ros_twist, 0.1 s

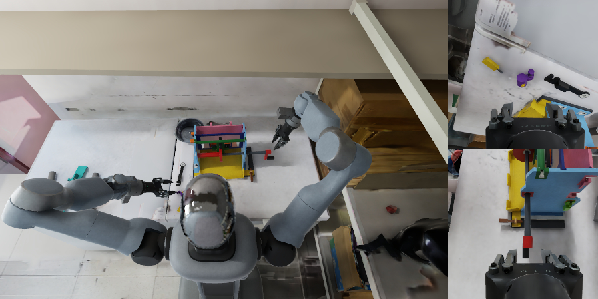R 496 -280 225, 0 27 -96, 100 6 2, 43. L 334 226 87, 32 -67 -67, 88 47 -4, 61. Camera -174 -43 1177, 56 1 -83, 1 -100 -1

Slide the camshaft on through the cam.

right_twist: {linear: {x: 0.000, y: 0.000, z: 0.000}, angular: {x: 0.00, y: 0.00, z: 0.00}}
right_gripper: {position: 0.044}
left_twist: {linear: {x: -0.024, y: 0.015, z: -0.044}, angular: {x: 0.05, y: 0.12, z: 0.02}}
left_gripper: {position: 0.062}
